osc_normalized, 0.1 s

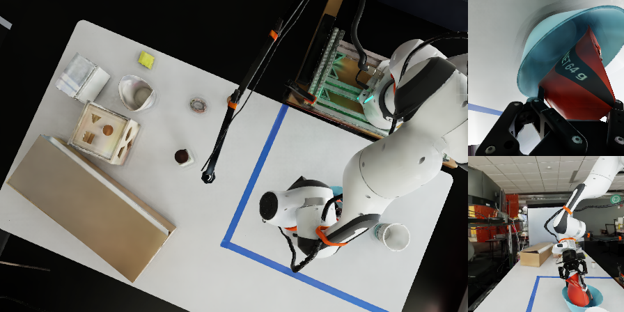R 405 -35 103, -7 68 -73, -85 35 40, 68. Camera 393 -369 1318, -5 -2 -100, -38 93 0

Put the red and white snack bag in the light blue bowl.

[0.000, -0.002, 0.003, 0.000, 0.000, 0.000, -0.53]
